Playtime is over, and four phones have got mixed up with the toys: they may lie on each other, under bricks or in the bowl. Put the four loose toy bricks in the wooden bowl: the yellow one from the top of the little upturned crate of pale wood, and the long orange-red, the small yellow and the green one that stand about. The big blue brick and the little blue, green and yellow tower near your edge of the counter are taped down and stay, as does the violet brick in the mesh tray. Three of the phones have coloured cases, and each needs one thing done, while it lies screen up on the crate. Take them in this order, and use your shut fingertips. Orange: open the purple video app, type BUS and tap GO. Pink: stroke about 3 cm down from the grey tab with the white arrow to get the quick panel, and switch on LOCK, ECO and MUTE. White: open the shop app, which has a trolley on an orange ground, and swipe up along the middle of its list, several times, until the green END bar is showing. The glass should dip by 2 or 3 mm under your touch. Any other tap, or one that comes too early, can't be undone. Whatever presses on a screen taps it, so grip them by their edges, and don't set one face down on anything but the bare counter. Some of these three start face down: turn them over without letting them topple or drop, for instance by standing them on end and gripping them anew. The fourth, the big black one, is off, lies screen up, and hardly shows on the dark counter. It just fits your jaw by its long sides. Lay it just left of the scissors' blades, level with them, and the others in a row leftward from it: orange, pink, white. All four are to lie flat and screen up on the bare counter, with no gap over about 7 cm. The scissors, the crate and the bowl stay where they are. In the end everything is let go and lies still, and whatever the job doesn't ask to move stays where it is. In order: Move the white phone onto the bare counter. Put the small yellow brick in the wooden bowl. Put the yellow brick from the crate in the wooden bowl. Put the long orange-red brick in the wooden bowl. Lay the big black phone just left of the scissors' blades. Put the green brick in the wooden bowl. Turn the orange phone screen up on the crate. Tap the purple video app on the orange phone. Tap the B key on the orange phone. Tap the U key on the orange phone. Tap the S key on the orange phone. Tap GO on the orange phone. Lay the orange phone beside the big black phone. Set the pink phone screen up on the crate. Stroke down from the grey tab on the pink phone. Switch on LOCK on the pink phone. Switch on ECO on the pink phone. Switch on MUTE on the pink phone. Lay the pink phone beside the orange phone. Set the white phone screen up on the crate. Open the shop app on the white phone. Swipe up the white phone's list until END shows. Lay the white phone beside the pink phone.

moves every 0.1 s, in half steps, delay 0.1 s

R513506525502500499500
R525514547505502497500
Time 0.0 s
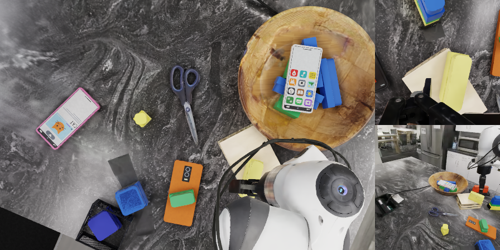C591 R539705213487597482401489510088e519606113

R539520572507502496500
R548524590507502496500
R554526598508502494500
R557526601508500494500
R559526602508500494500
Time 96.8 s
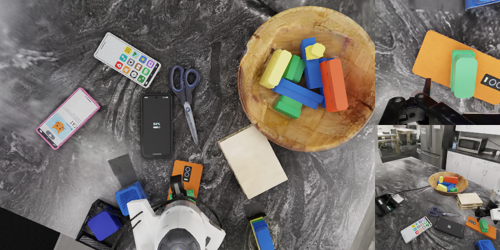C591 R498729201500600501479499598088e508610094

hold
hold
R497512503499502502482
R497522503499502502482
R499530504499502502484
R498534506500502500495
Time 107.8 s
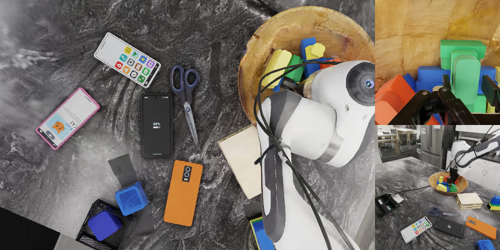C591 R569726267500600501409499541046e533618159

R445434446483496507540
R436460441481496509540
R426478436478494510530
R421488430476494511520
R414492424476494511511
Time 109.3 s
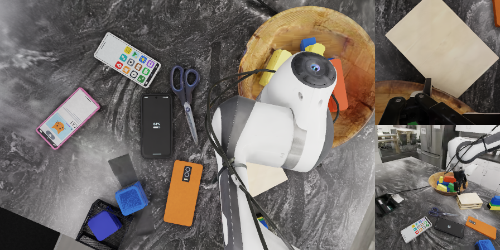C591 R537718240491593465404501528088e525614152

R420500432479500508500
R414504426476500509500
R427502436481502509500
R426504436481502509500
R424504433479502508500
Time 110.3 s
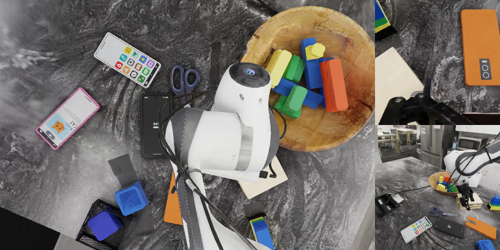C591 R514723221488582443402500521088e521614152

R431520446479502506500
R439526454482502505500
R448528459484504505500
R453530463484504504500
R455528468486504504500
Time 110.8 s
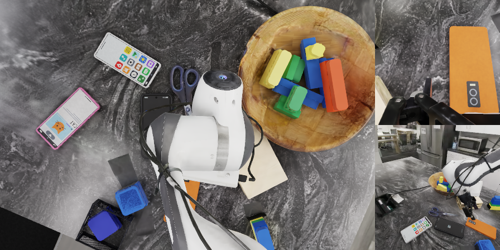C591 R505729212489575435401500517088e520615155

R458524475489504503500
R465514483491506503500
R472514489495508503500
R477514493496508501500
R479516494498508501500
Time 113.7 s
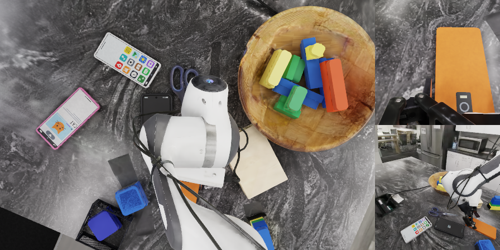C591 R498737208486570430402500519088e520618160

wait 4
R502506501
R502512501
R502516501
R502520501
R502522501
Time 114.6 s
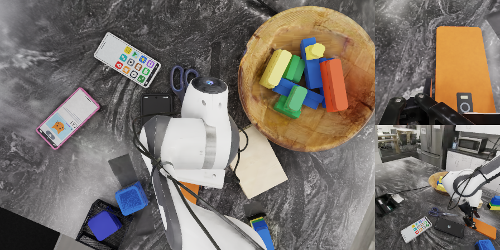C591 R498738208486571431402500519088e520617160

R501522502
R503520503
R503516505
R503514505
R503512505
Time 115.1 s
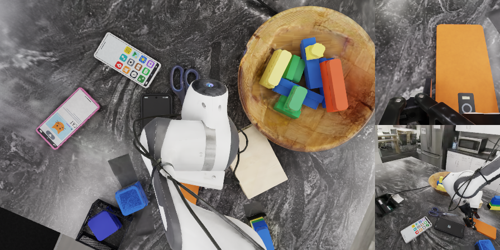C591 R498740207486571431402500519088e520618160

R503512505
R503512505
R502510507
R502508507
R502502507
R504500507
R503498505
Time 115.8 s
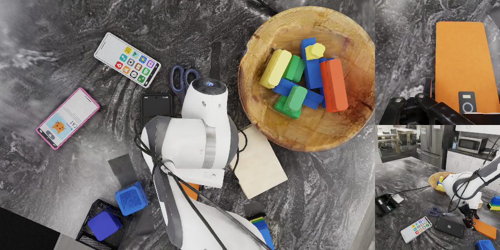C591 R498742208486571431402500520088e520619161

R503496503
R502496499
R503496497
R504498495
R504498495
R504498495
R501498496
R501498496
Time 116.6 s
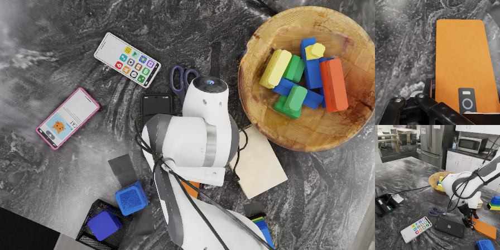C591 R499742208486571431402499519088e520619162

hold
hold
hold
hold
R500498500500500500460
R500498500500502500460
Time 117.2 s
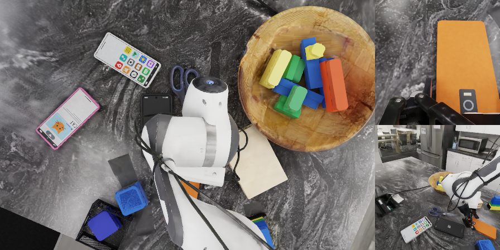C591 R499741208486570430402500519087e520619162

R500498500500502500460
R500500500500502500460
R500500500500502500460
R498500499500500500460
hold
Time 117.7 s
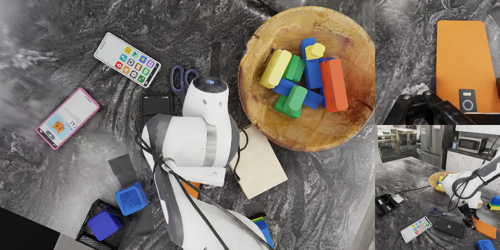C591 R499741208486570430402500519076e520619161

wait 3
R498492499
R498486499
R498460499
R500436500
R499412502
R499398502
R498392499
R497390497
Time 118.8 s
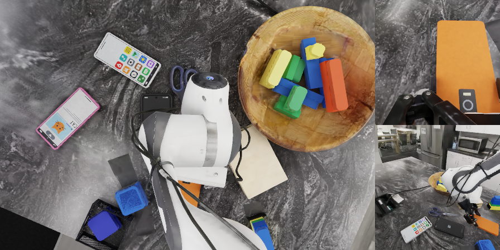C591 R499731208488570429402500517076e519616158

R502396501510498501490
R507400504516492503490
R516414509526482504490
R526426510532472504490
R534438510537466503490
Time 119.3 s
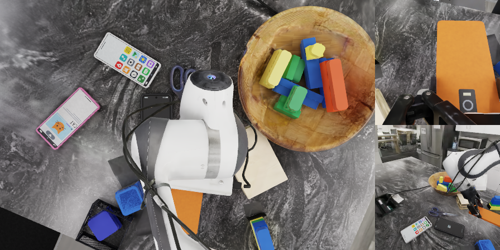C591 R500714210490575435401498512076e518611147

R537448509541464502490
R538456512544462501490
R539460510546462501490
R539460510546462501490
R539460510546462501490
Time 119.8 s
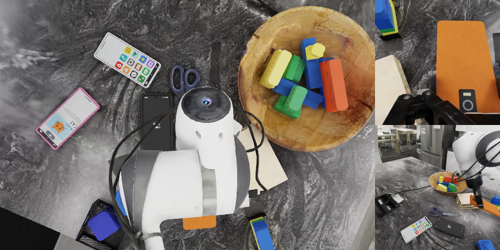C591 R506703214501588453401495489076e516607133

R541462510546462501490
R543466511545462503490
R543474511545462510490
R543484511542462513490
R540490512541462517490
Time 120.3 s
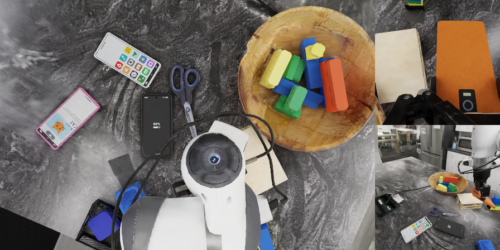C591 R513696218505597477406496465076e515606116

R536494513540462520490
R529494515539462522490
R524494516541462525490
R523492515540464527490
R520490517539464529490
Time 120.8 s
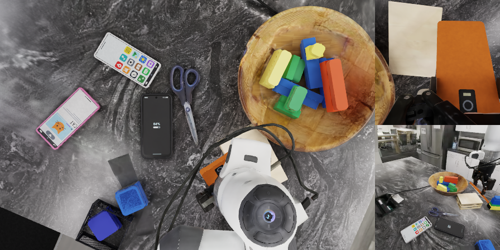C591 R521694221496600498418495443076e517607103

R522488517537464530490
R521488519537464530490
R522486523534464531490
R522486525534464531490
R521486527534464533490
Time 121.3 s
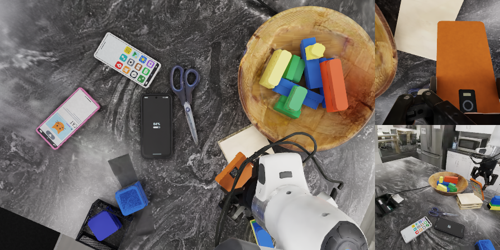C591 R526693223475596513435493424076e522608098

R522484530531466535490
R524484530529466534490
R526484533525466535490
R527484535523464534490
R530482540523464534490
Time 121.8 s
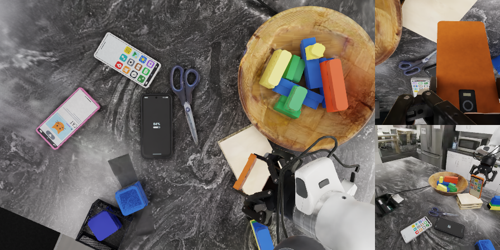C591 R531691225451585520455495411076e529608100

R529502542522466532490
R529520542518470529490
R522524538513480519490
R515530532510488509490
R508526528505494504490
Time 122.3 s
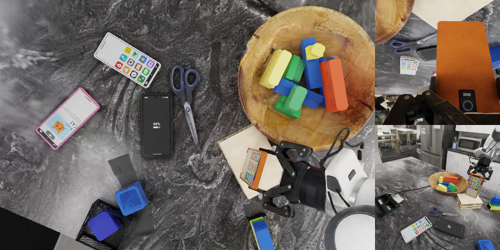C591 R535693227433572517473498404076e533607112

R502522521505498504490
R502516520
R505514518
R505514516
R504514516
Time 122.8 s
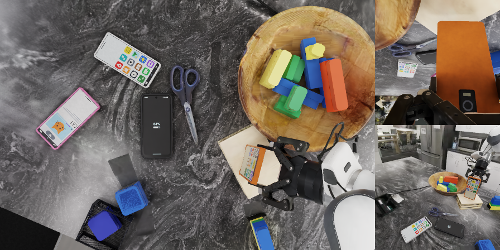C591 R535698228432571515476498403076e532607118

R504516516
R502514515
R502510515
R502506515506504502490
R504504516506504502490
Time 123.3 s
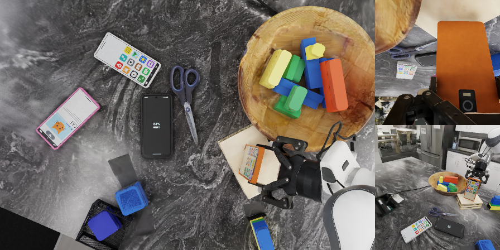C591 R535700228431571514477497403076e532607119

R504502516506504502490
R504504514
R503504509
R503502505
hold
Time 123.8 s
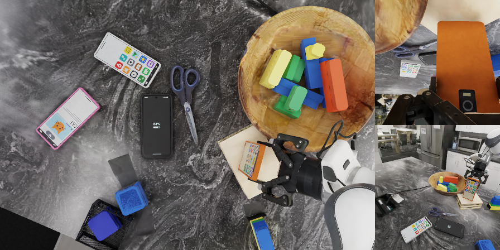C591 R536701230431570517475499403076e532607120

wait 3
R500504500
R500508500
R500512500
R501514498
R501510498
R501506498
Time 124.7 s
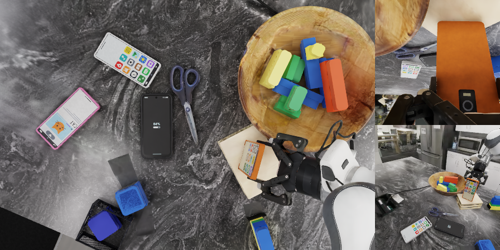C591 R535702230431570518475500403076e532607121

R500504500
R500504500
R502504501500500500514
R502504501500500500512
R502504501500500500512
R502504499499500498506
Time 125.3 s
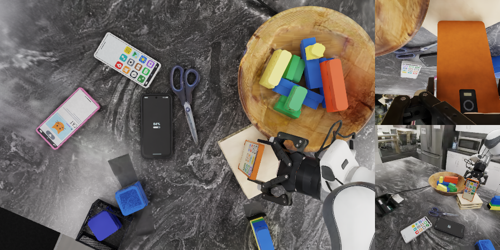C591 R535702231431570518475500403085e532607121

R502504499
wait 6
R506502495
R510502495498502499500
R519500493
R523500492498506499500
R530500490498506499500
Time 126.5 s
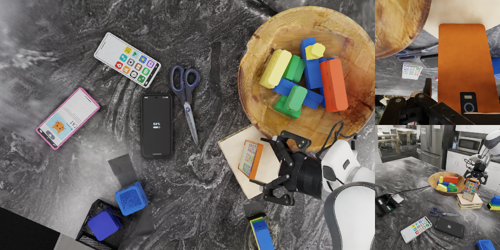C591 R537703231431570518474500404088e531607121

R535500490498508499500
R528484490495506484500
R520468489491502468500
R509446492488500457500
R499428496490500451500
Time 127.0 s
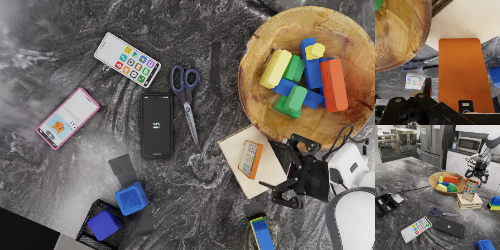C591 R542703229439577517472499404088e531607119

R500422494490502449500
R503424490490504449500
R505430489488504448500
R507436490488504448500
R505442491487504448500
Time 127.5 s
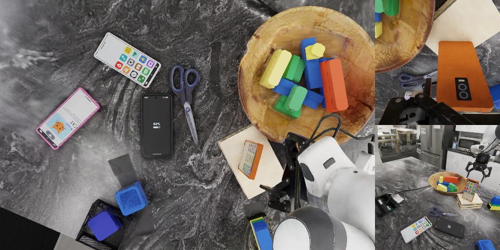C591 R542691229469594510474502404088e528607109

R500448492485504447500
R492456491484504449500
R488460492482504449500
R480470496483504447500
R477476499483504447500
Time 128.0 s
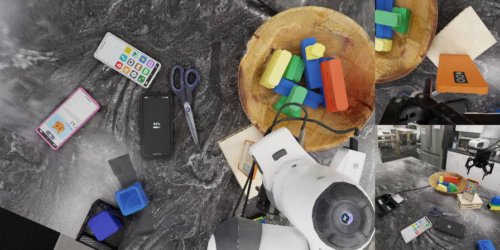C591 R539684229503600503476503403088e524606108

R473486506483504447500
R472492510483506447500
R475500513483506447500
R479506513483506445500
R486514512485506445500
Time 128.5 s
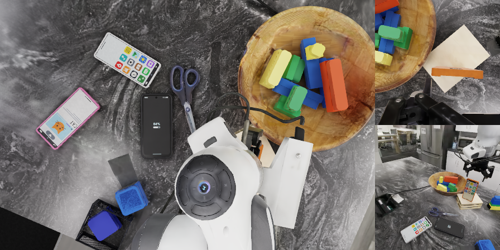C591 R532683229536593495479503402088e519606114

R493520510485506445500
R500526508486506443500
R505530506486506443500
R509534505488506444500
R509536505488506444500
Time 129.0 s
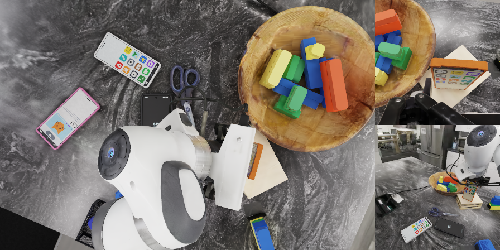C591 R530690229566574487480501402088e515606126

R509522505492506458500
R506518506495506461500
R506510506496506463500
R507506504496506465500
R503500503498506472500
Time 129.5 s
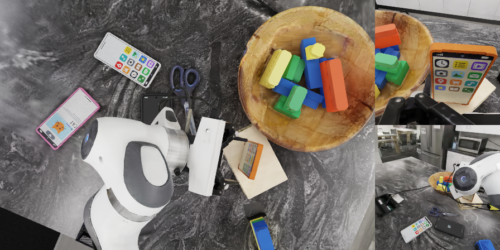C591 R531698229582555483481499402088e511609139

R503500505499504475500
R503496505499504475500
R503496503500504473500
R503498503500504473500
R503500505500504473500
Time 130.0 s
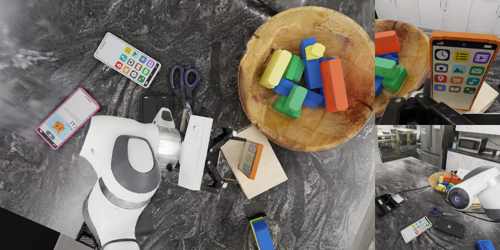C591 R532702229588543482481498402088e509611145

R500494506500506479500
R500488506503506484500
R500482506503506489500
R500478506505504491500
R501478504505504491500
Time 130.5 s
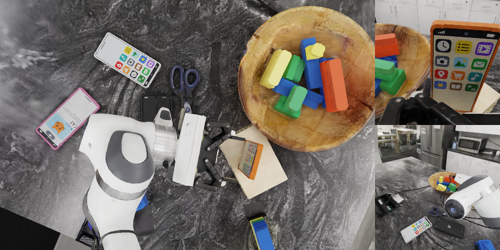C591 R532704229591537481481497402088e508613150

R501478502505504491500
R499484502504504493500
R499492502
hold
hold
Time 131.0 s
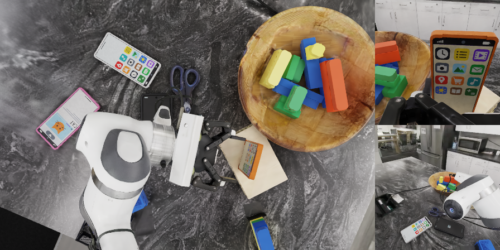C591 R532701229592534480479500402088e507614151

hold
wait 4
R501498502
R502498507
R503498505
R501500504
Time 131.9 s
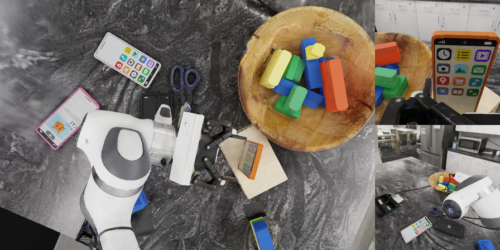C591 R532701230592534480479500402088e507614151

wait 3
R510502501
R516502501498502501500
R517502499
R519502499498504501500
R520502498
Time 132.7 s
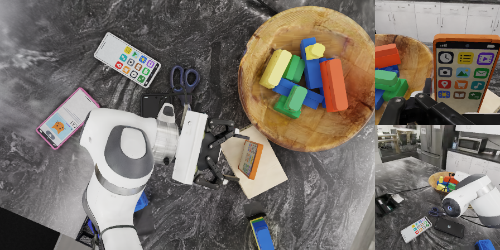C591 R534701230592533479477501403088e507614151

R517502499499504502500
R520502498
R520502498499504502500
R515502498
R513502500
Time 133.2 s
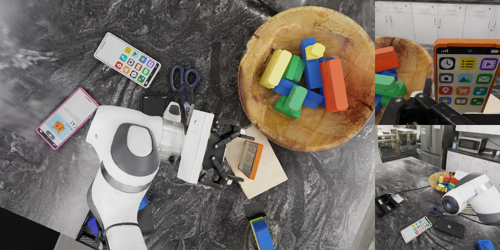C591 R536701230592533477475501403088e508614152

R508502500
R506502500
R504504499
R504504499
R504504499
hold
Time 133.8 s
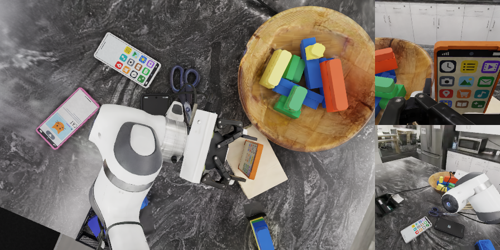C591 R538701229591533476474501403088e508614152

hold
R498502501
R498502501
hold
hold
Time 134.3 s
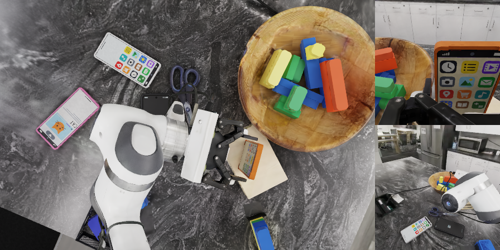C591 R538701229591533476474500403088e508614152

hold
hold
hold
R501500498500500500460
R501500498500500500460
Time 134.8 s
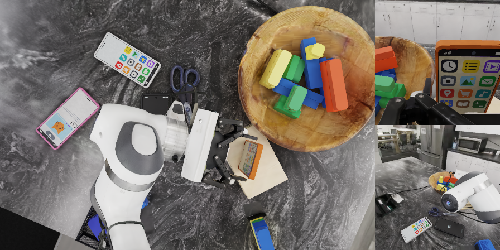C591 R538702230591534476475500403087e508614152

R501500498500500500460
R501500498500500500460
R501500498500500500460
R501500498500500500460
hold
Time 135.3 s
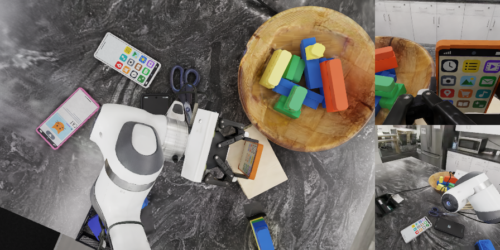C591 R538702230591534476475500403076e509614151

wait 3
R501492498
R501486498
R501460498
R501436498
R501420496502504507490
R502410492506510514490
R502434486511518526490
R502464480512524535490
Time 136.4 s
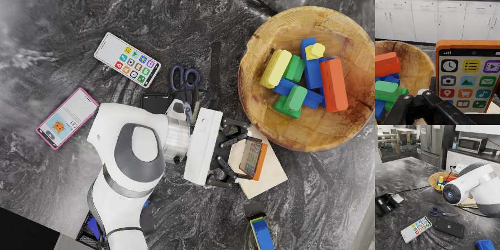C591 R538694230589538477474501403076e510612147

R502490480514528542490
R500508485518528545490
R500514487520526546490
R499514489520526546490
R497514489522526544490
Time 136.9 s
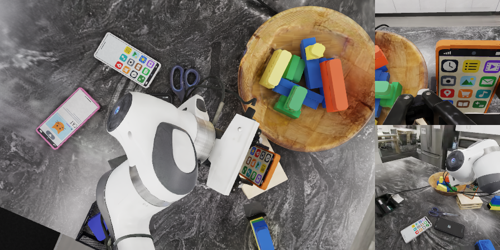C591 R539693227572561469459502409076e514609140

R498514487522526544490
R497516482525524543490
R498516480526524544490
R496516480527524542490
R496516478529524542490
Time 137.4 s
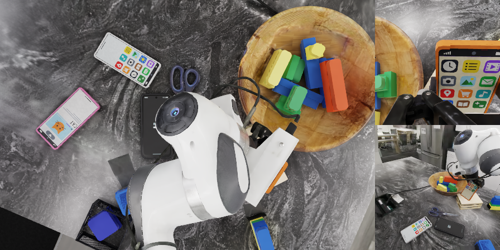C591 R540697226548582470444502417076e517607132

R496516480530524540490
R494516479531524541490
R494516479534524540490
R494516479535524538490
R494516479535524536490
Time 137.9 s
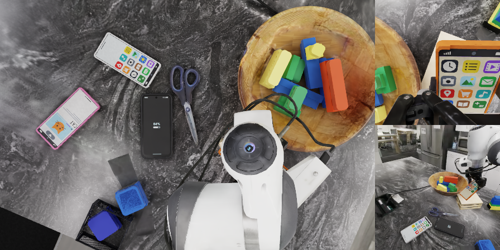C591 R541701224522596481431502427076e520606120

R491516481537524536490
R491516481538524534490
R491514481540524535490
R491514481540524533490
R493512483540524533490
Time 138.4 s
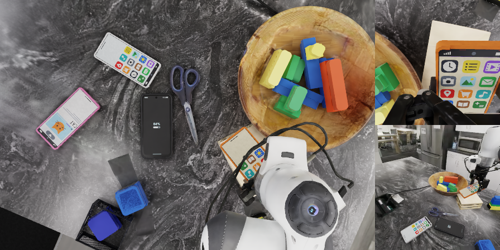C591 R542706223501600502420502439076e521606107

R493522483541524531490
R493530483543524532490
R490548486530518524490
R489556488520510517490
R487556496511504512490
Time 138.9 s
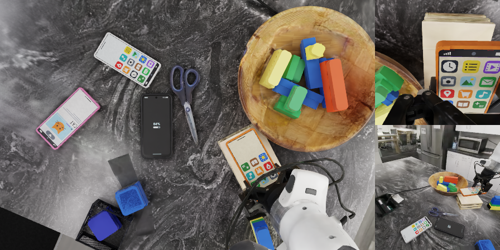C591 R543713220487596525412501452076e523609095

R484544504506502508490
R486536510505500506490
R490532514
R492530514
R493524515
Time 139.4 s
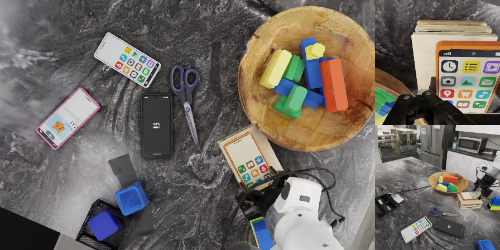C591 R542721218486595529412501453076e524609095

R493522515
R493520515
R493520515
R493522515
R495518515
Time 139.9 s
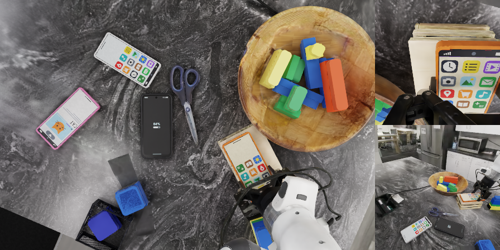C591 R542724218486595529412501453076e525608098

R495514515
R496508513
R496504513
R494502513
R493502515
